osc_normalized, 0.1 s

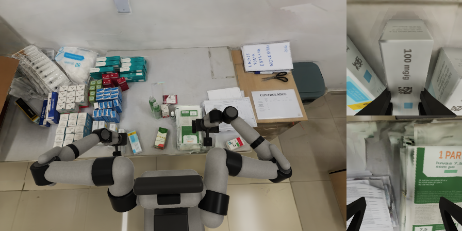R 314 -179 146, 1 1 -100, 1 100 1, 89. L 298 291 40, 17 2 -98, -4 100 1, 27. Camera -41 -17 1161, 40 0 -91, -2 -100 -1

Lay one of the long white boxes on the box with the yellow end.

[0.000, 0.000, 0.000, 0.000, 0.000, 0.000, -0.98, 0.000, 0.000, 0.029, 0.004, -0.001, 0.001, 0.47]
